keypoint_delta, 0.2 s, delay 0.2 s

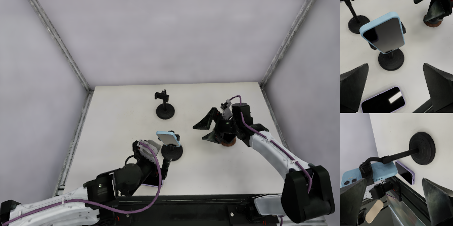R 121 719 393, -77 51 39, 51 85 -12, 91. L -55 652 266, 51 25 82, 84 2 -54, 90. Camera 904, -2 82 57, 100 2 0

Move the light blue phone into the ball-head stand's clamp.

R490510517485423451436455487 L541523499452453567417488502
